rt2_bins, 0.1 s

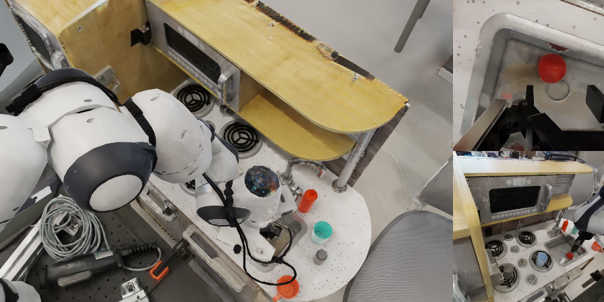R 540 -181 27, 0 1 -100, -35 94 1, 60. Camera 236 -397 1149, 33 35 -88, 72 -69 0

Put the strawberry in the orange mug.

0 127 128 124 128 128 128 60
